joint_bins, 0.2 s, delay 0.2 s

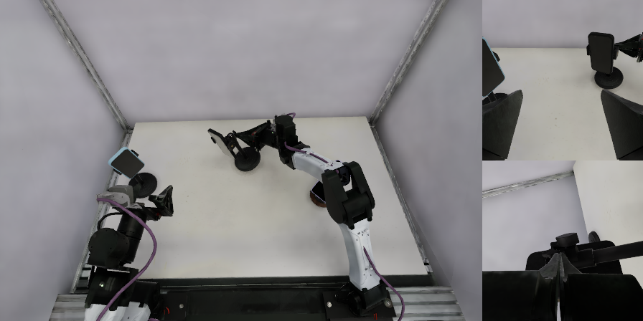R joints 22 133 97 18 -28 89, 542 36 172, 60 76 -25, -25 -11 -96, 0. L joints -7 22 26 2 1 -6, 259 273 292, 99 -12 7, -13 -99 10, 91. Camera -81 20 904, 57 2 -82, -1 -100 -2

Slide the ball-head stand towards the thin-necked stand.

125 127 126 130 126 127 0 128 128 128 128 128 128 255
